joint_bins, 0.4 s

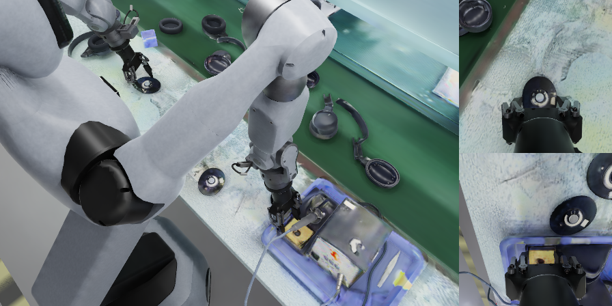R joints -113 -77 29 120 74 -28 -12, 314 -367 31, 0 -38 -93, 100 1 0, 55. L joints 103 27 -25 -106 -60 8 23, 363 355 9, 15 -31 -94, -90 -44 0, 76. Camera -58 -512 971, 38 39 -84, 72 -70 0

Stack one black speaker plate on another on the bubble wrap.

138 127 127 132 126 129 122 150 106 131 141 121 126 131 135 100
